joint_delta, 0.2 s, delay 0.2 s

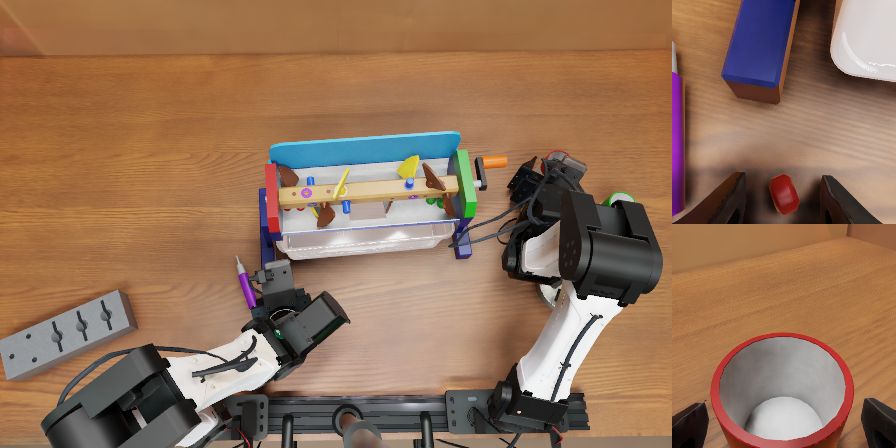R joints -12 126 36 71 18 6, 439 -402 46, 82 -49 -28, -51 -86 0, 80. L joints -53 81 20 -11 -35 -61, 206 131 20, 60 13 -79, 21 -98 0, 37. Camera 29 40 917, 33 -1 -94, -2 -100 1

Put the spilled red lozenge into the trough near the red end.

R530382386473516514501 L500500500500500500469
